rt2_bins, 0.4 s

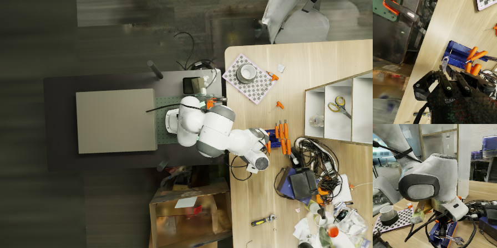R 369 -187 162, 1 7 -100, 90 43 4, 15. Camera 44 -2 1996, -4 -1 -100, 100 -1 -4

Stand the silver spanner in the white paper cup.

0 127 164 141 145 136 125 255
